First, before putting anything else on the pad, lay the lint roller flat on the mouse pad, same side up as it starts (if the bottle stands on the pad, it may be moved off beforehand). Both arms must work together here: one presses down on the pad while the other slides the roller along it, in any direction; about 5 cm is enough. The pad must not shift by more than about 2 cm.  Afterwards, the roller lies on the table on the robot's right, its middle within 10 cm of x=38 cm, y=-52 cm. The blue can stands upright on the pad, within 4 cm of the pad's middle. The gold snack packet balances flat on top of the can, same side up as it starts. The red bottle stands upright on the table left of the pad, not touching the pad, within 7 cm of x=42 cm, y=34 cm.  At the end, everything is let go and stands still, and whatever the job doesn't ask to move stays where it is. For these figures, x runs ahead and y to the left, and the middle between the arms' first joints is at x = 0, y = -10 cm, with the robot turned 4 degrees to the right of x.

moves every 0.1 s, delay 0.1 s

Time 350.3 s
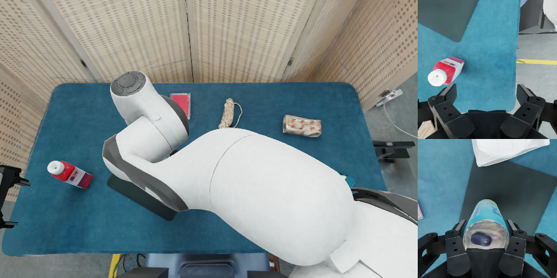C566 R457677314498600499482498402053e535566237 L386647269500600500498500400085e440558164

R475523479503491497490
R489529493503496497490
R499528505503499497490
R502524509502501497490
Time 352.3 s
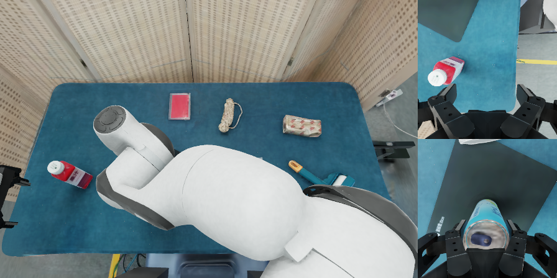C566 R449690306500600501491501400053e530570239 L386647269500600500498500400085e440558164

R498503504
R499503504
R499503504
R499501504
R500500503
R500500503500500500532
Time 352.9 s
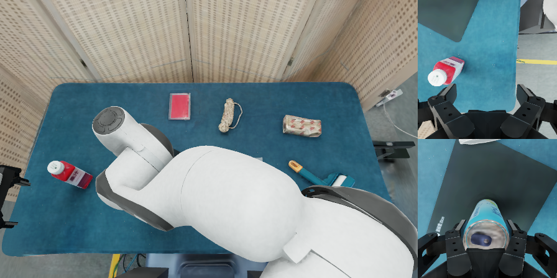C566 R449690306500600501491501400053e530570239 L386647269500600500498500400085e440558164

R500500503500500500532
R500500503500500500532
R500500503500500500527
R499501499499500500515
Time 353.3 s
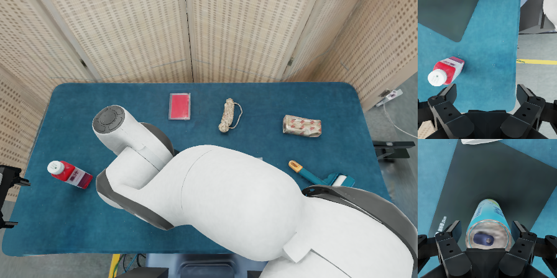C566 R449689307500600502491502400082e530570239 L386647269500600500498500400085e440558164

R499502497
R499501497
R500500497
R500499497
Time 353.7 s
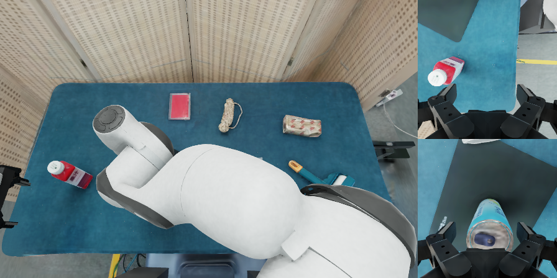C566 R449690307500600502491502400085e529570239 L386647269500600500498500400085e440558164

R500499498
R500499498
R500499498
R501499498
R501490499
R501481499
R502461500
R503444499
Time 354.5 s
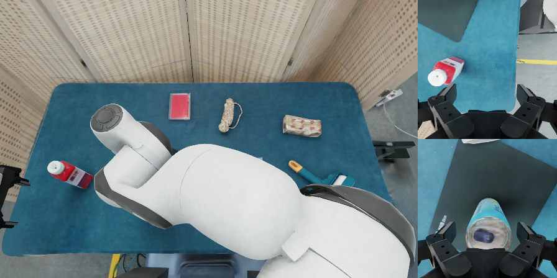C566 R448688307501600502491502400085e530570238 L386647269500600500498500400085e440558164

R521432503
R539428506
R564447512500500501500
R580468516
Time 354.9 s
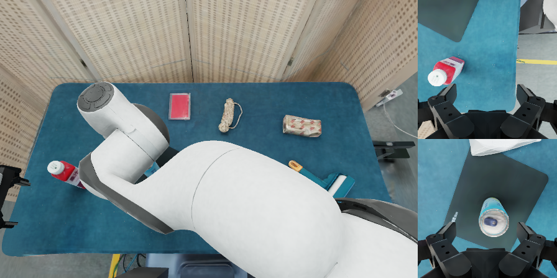C566 R452670310501600502490502400085e534565234 L386647269500600500498500400085e440558164

R590494516499501501500
R594512514
R591520513
R587522513501501502500
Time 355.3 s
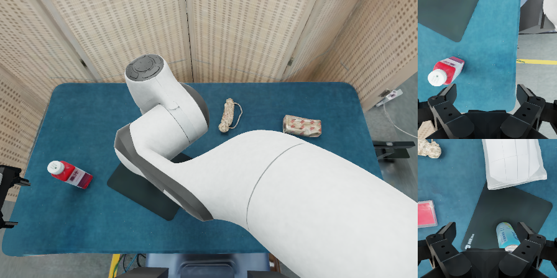C566 R477666319502600501489501401085e543560230 L386647269500600500498500400085e440558164

R584520512
R583518512
R583517512
R583516513501501502500
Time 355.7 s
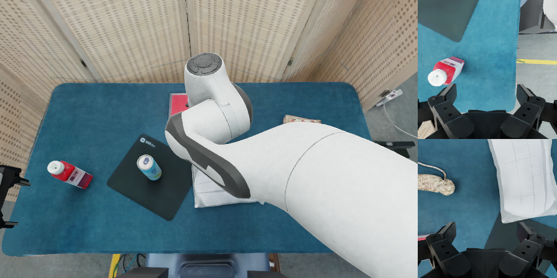C566 R503674327502600501488501401085e549559231 L386647269500600500498500400085e440558164

R583516514
R581517516
R580520518502500503500
R579523519502500503500
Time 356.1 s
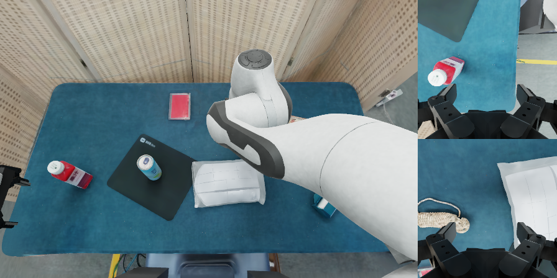C566 R529678334503600500486501401085e555559233 L386647269500600500498500400085e440558164

R579525520
R578526522501501502500
R578525525
R577524529
